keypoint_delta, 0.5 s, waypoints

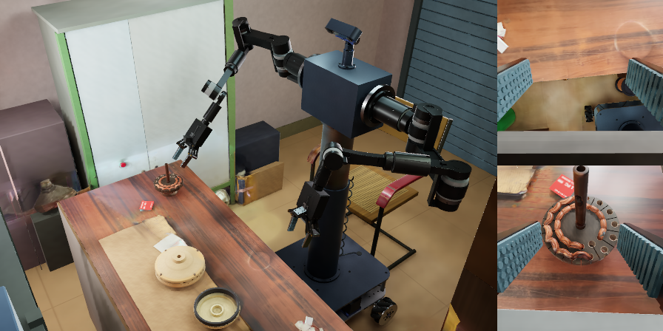R -311 1191 1770, -56 73 -39, -58 -1 82, 67. L 169 1143 1221, -28 95 -15, -47 0 88, 82. Camera 1332, 0 56 83, 100 0 0

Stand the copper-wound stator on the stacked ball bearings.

done
